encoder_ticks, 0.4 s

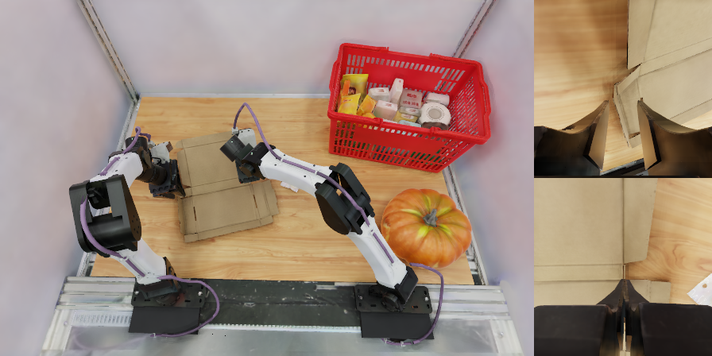R joints 52 136 114 -40 20 33, 365 102 48, 54 14 -83, 24 -97 0, 1. L joints 15 95 57 -38 21 6, 296 324 52, 29 -29 -91, 7 -94 33, 35. Camera -164 17 952, 50 3 -87, 3 -100 -2
2644,3601,3345,1598,2275,2427,1,2217,3131,2694,1610,2284,2112,35

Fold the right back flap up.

2644,3602,3344,1598,2273,2425,0,2199,3200,2730,1639,2261,2086,34
